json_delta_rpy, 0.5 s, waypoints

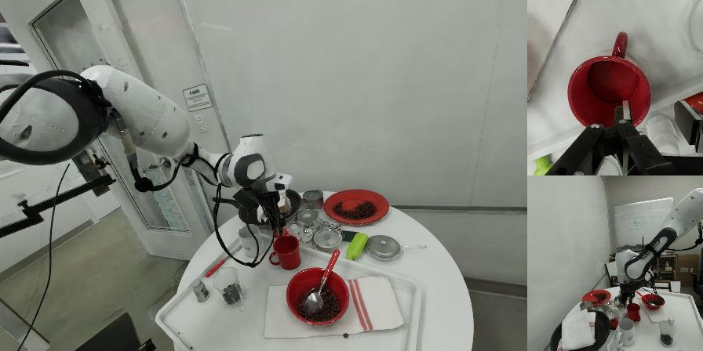R 670 53 122, -3 -4 -100, 30 95 -4, 42. Camera 295 -426 597, 57 72 -39, 69 -68 -24

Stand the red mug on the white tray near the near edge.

{"arm": {"position": {"x": -0.5, "y": -0.9, "z": -49.5}, "rotation": {"roll": 0.1, "pitch": -1.1, "yaw": 0.1}}}
